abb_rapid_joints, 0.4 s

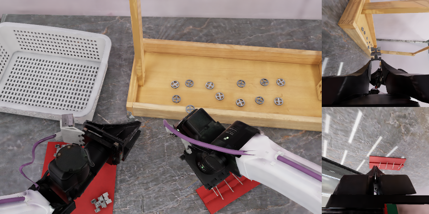R joints 43 91 61 -48 1 6, 200 -104 63, 15 14 -98, 62 -78 -1, 0. L joints -38 81 15 54 -11 -92, 297 72 133, 88 -44 -20, 18 -9 98, 31. Camera -23 -3 841, 47 2 -88, 3 -100 0
T_ROB_R: MoveAbsJ [43.3,91.5,61.0,-48.2,1.1,6.0], vmax, fine, tool0;
T_ROB_R: g_MoveTo 0.4;
T_ROB_L: MoveAbsJ [-38.2,80.5,15.2,53.9,-11.4,-91.6], vmax, fine, tool0;
T_ROB_L: g_MoveTo 30.6;

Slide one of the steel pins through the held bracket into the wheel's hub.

T_ROB_R: MoveAbsJ [37.4,78.3,51.1,-30.9,-0.4,-0.9], vmax, fine, tool0;
T_ROB_R: g_MoveTo 0.0;
T_ROB_L: MoveAbsJ [-42.9,80.8,21.2,51.0,-15.9,-92.1], vmax, fine, tool0;
T_ROB_L: g_MoveTo 0.0;
